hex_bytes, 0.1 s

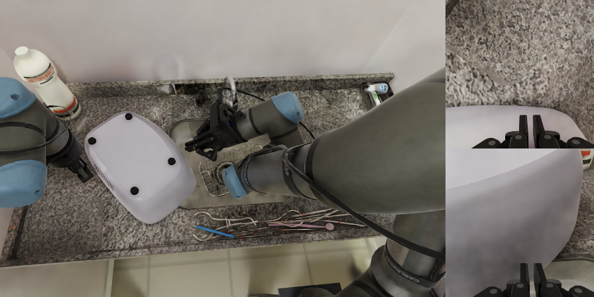R -62 681 360, -81 59 -3, -3 1 100, 9. L -321 651 261, -1 100 0, -71 0 70, 9. Camera 760, 4 89 46, 100 -5 0

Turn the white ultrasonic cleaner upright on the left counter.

7F47BC7EF800800800E5D7DF848800800800894E58
